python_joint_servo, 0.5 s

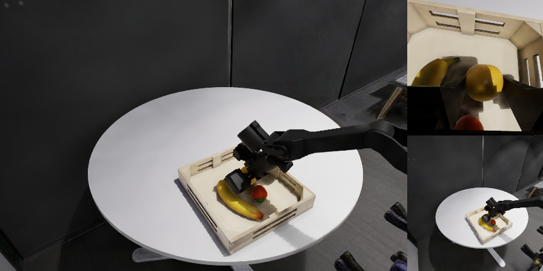R joints 13 164 132 -26 11 8, 632 112 28, 56 -7 -83, 0 -100 8, 52. Camera 215 545 600, 68 -46 -57, -58 -81 -4
arm.servo_j([0.226, 2.859, 2.305, -0.448, 0.192, 0.139])
arm.gripper.move(0.052)

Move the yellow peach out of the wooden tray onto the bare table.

arm.servo_j([0.226, 2.724, 2.198, -0.477, 0.193, 0.140])
arm.gripper.move(0.038)
